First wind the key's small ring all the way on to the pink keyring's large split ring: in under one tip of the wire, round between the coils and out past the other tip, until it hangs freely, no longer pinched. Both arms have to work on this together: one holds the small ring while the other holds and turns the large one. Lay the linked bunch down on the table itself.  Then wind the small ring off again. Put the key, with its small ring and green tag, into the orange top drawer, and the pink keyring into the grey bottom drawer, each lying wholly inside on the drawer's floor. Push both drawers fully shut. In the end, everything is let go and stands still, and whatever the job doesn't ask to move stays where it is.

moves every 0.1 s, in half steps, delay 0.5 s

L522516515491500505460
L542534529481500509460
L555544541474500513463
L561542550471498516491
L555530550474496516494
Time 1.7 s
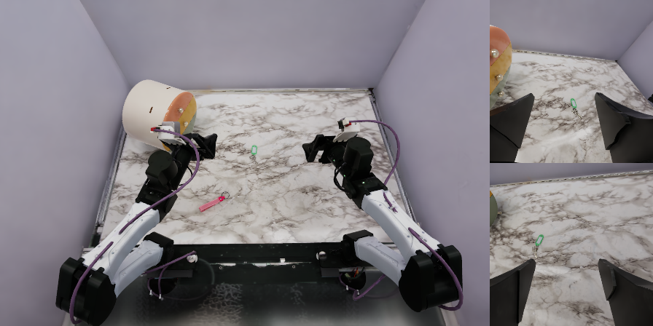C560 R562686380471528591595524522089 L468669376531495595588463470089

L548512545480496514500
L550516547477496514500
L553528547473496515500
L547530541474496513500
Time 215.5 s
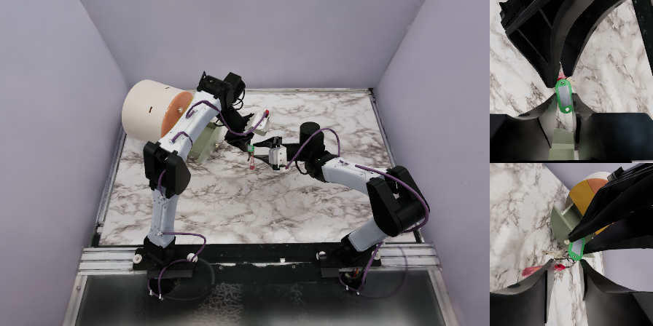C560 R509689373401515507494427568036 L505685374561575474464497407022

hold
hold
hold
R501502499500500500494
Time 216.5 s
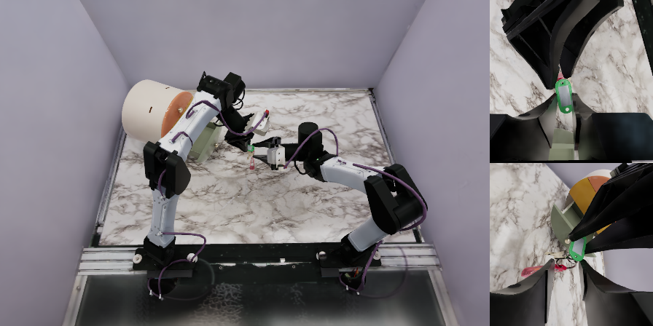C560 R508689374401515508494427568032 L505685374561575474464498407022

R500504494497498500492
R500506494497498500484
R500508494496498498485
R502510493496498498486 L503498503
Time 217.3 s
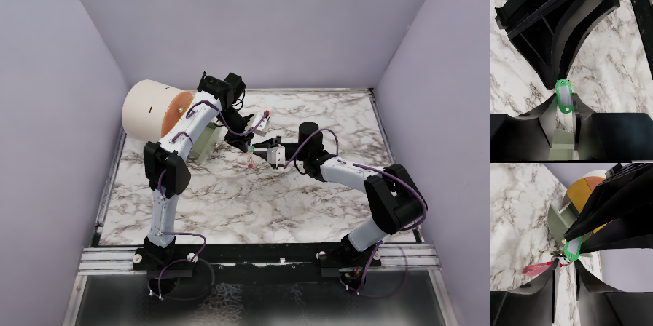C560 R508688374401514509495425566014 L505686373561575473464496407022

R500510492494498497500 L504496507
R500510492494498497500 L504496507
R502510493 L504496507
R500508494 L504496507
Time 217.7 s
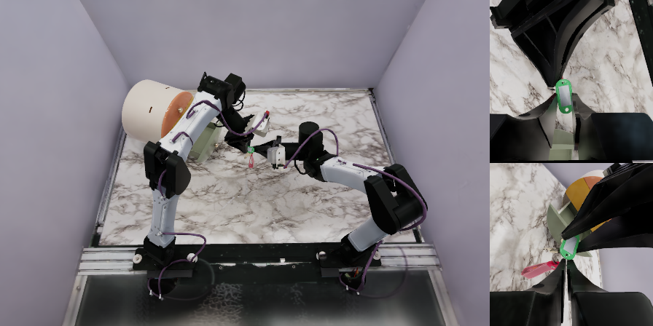C560 R508688374401514509495426567004 L505686373561575473464496407021

R500506494 L504496507
R500504494 L503496509
R499502496 L503496509
R499502496 L503496509
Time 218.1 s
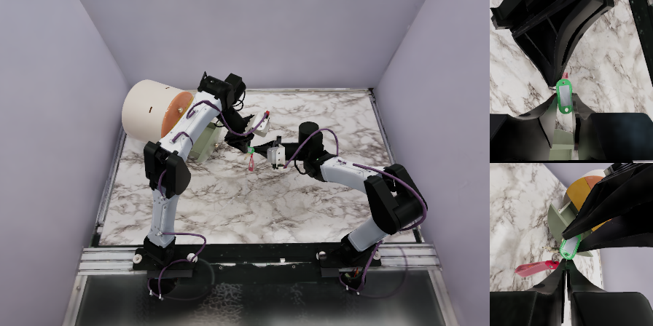C560 R508689374401515509495426567003 L505686373561575473464496407021

R499502496 L503496509
L501498507
R499494501 L497502500500500500489
R501468524515506507498 L484518477486500508491
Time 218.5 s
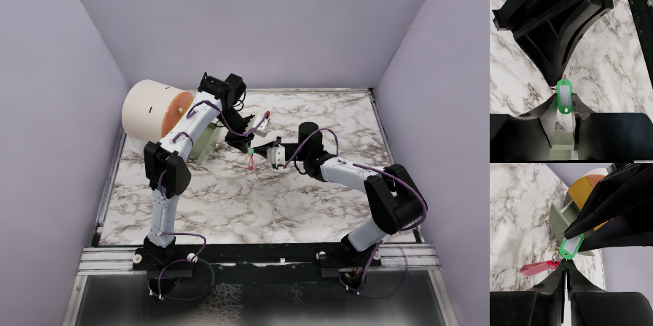C560 R508690374402515508494427568003 L505686373561575473464496407021

R501460533520508509498 L481522468483500511492
R499462531520508509498 L481522468483500511500
R499462528518508508498 L482520470483500511500
R501468527515506507498 L486510477488500508500
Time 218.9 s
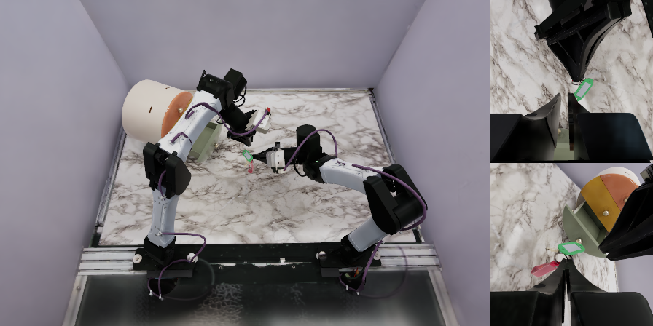C560 R508695369402520502488434574003 L508683378565573480464507407009

R499474523511506506498 L492502486493500504500
R501480518508504503498 L496502493
R500490511
hold
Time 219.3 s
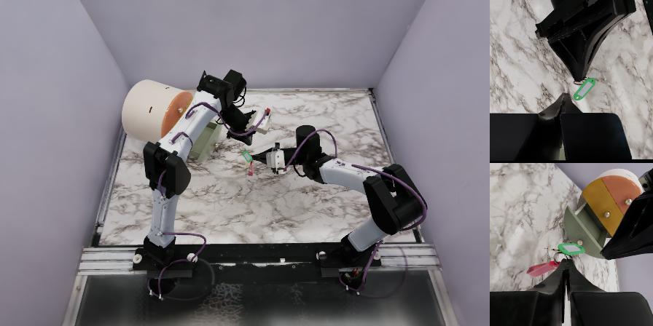C560 R508693370402518503490431572003 L507685376563574477464502407000

R500506500
R501508499
R500508497
R502508496
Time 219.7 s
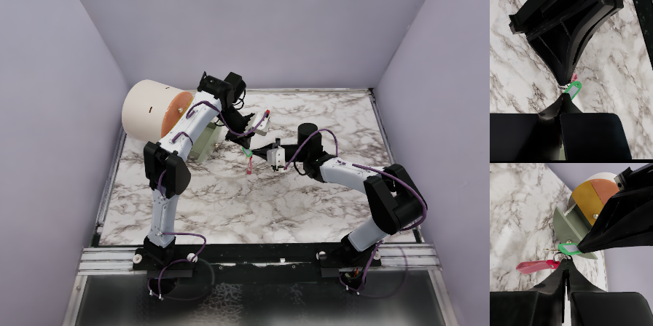C560 R508689373401515506493427568003 L506685374562575475464498407000

R502508496
R500508497
R500506497
R501504499
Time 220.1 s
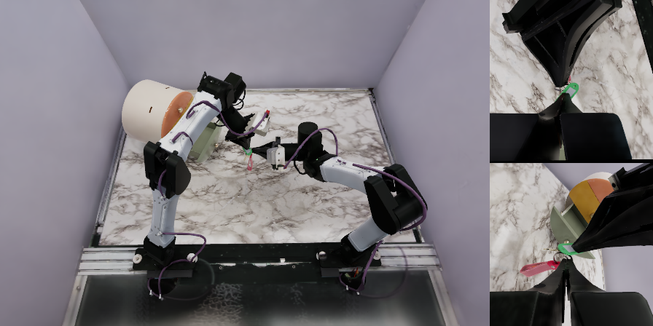C560 R508689373401515506494427568003 L506685374562575474464498407000

hold
hold
hold
hold
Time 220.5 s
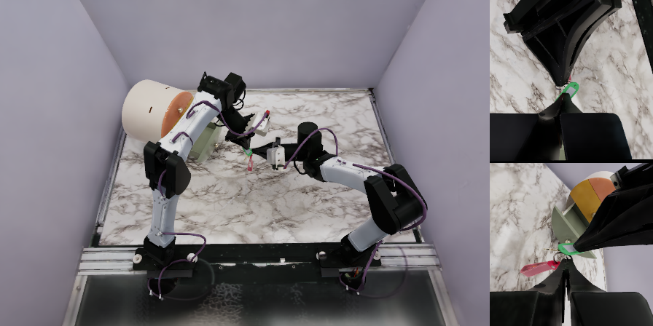C560 R508690373401515506493428569003 L506685374562575474464498407000

L500494500
L499490501
L494484503
L491476505
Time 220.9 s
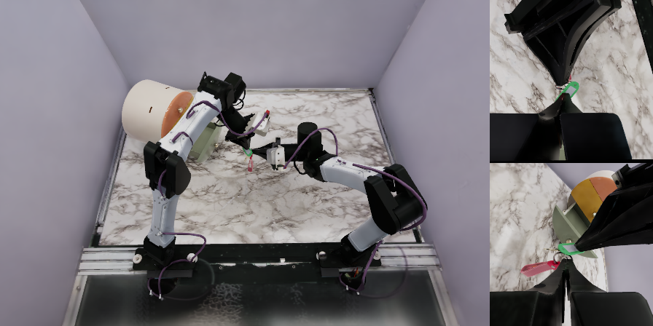C560 R508690373401516506493428569003 L506685374562575474464498407000

L484470509
L477474511
L483488508
L490502504
L499510501494500503500
L503510503
L503510506
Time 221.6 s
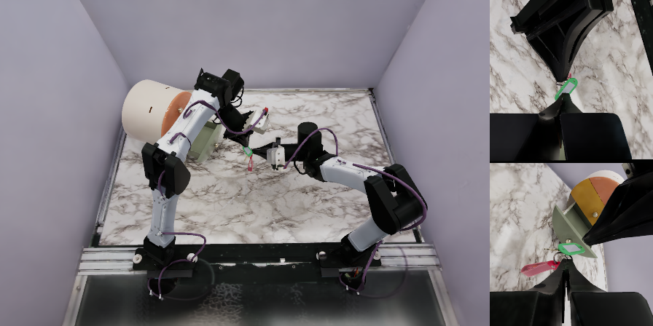C560 R508690373401516506493428569003 L504680374562574476464501407000

L503510506
L503510503
L500508500
hold
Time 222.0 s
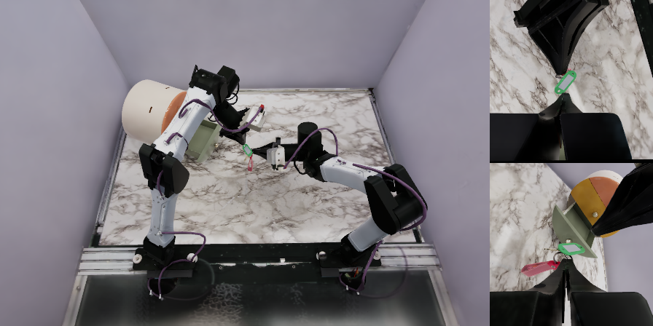C560 R508690373401516506493428569002 L502679374562575476464501407000

L499498496
L499498496
L497498494
L497500494
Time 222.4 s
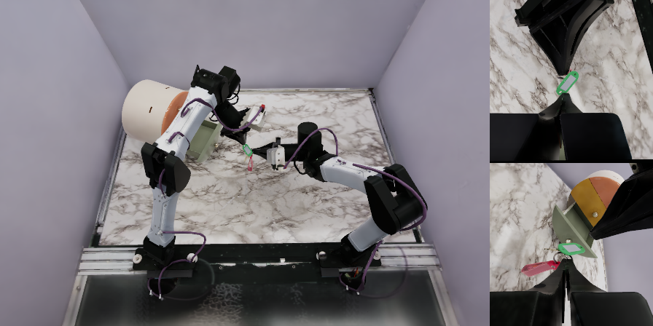C560 R508690373401516506493428569002 L503681376562575476464500407000

L497500494
L497500494
L497500494
L497500494
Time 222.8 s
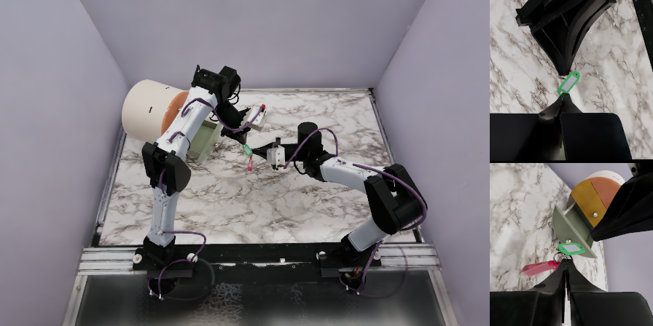C560 R508690373401516506493428569002 L503681376562575476464500407000

L490498493487492495536
L482496490478482488536
L478496488467474482530
L473494487462468481500
L482480490468466475500
L489470491472466471500
L494468497478466468500
L500470508482466467500
L501478516482466467500
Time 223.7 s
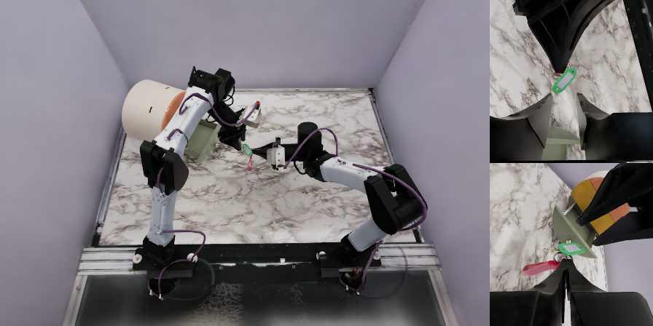C560 R508690373401516506493428569002 L499684375567568471473487405036

L501480518482466467500
L502482520484466468500
L502482520484466468500
L502482520484466468500
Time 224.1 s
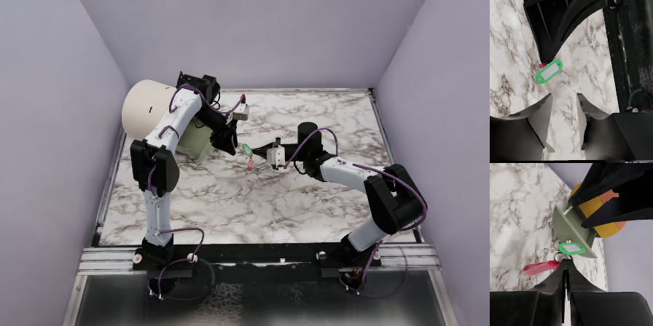C560 R508690373401516506493428569002 L495682371578556471487468406036

L502482523485466467500
L502484526487466469500
L502482528487466469500
L503482530487468469500
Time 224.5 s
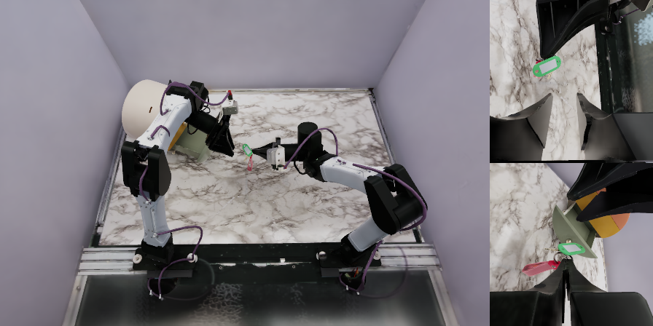C560 R508690373401516506493428569002 L493683370587543477500452412036

L505480531488468470500
L503480533490468469500
L505478534490466469500
L503476533490464469500
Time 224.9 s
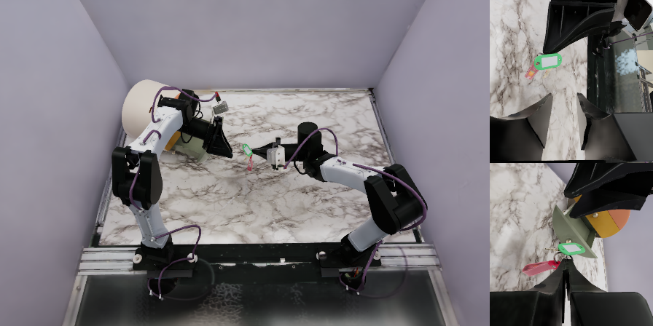C560 R508690373401516506493428569002 L491685369594530487510437423036

L502478531485462467500
L501478530484458466500
L501478527483454464500
L501476527480450464500
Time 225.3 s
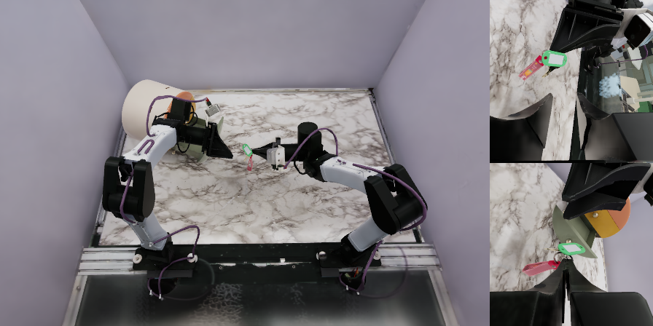C560 R508690373401516506493428569002 L491687370598520498514425436036

L501476530480446464500
L501472530487450469500
L501472530488450467500
L501474533488452467500
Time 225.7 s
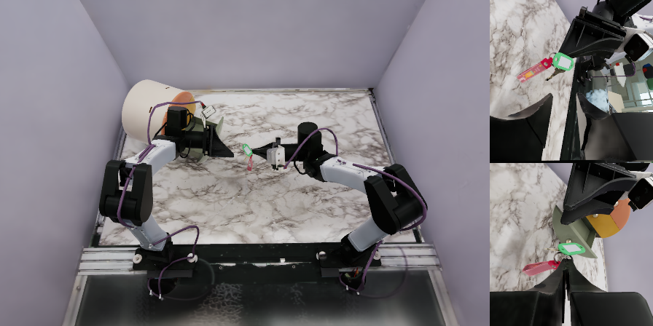C560 R508690373401516506493428569002 L491689371599513506514415449036

L501472533496458473500
L502466528508468479500
L502460523517478486500
L502464517520484489500
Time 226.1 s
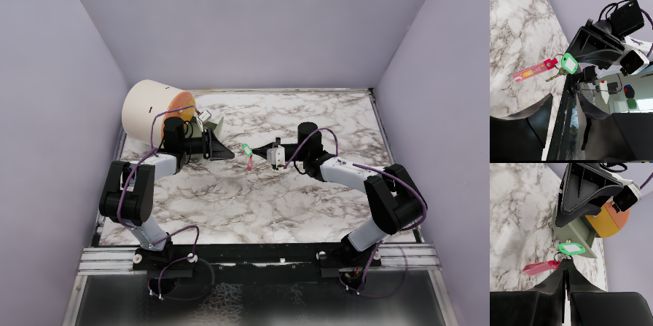C560 R508690373401516506493428569002 L492691372598507519514407465036

L501472513520486492500
L501474510520488492500
L503476509520490495500
L501478507520492495500
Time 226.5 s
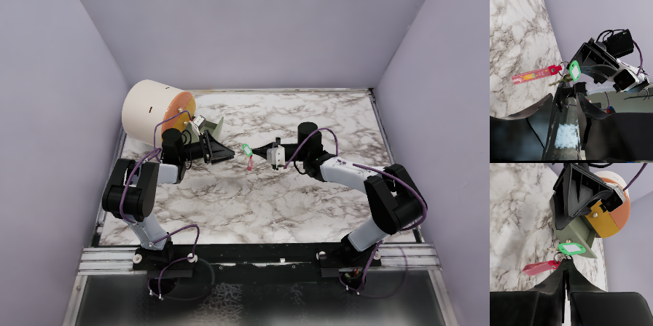C560 R508690373401516506493428569002 L491691374595502531510403477036

L501480504518496496500
L500482503517498498500
L500486500513500499500
L500492500508500500500
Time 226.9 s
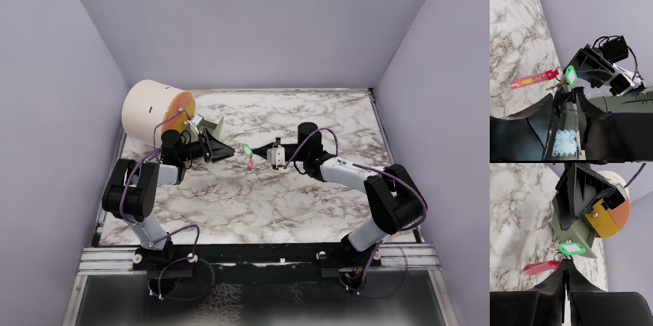C560 R508690373401516506493428569002 L491691375594500535509403477036

L500496500
hold
hold
hold
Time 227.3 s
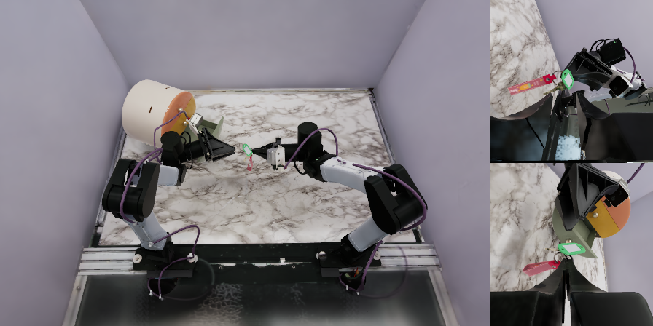C560 R508690373401516506493428569002 L491689376593497537509405471036

L513500502
L525500506
L535502511
L536502515501500501500
